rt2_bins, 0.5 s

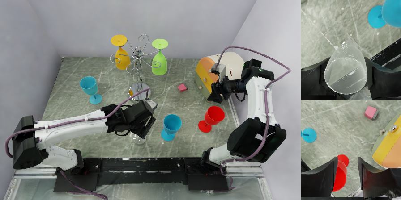R 298 -330 210, 40 55 -73, 79 -62 -4, 44. L 157 15 142, 41 -35 -85, -61 -80 3, 68. Camera -124 -4 854, 52 -4 -86, -1 -100 4

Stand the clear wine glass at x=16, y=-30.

0 111 110 124 110 137 120 128 128 128 120 128 128 129 178
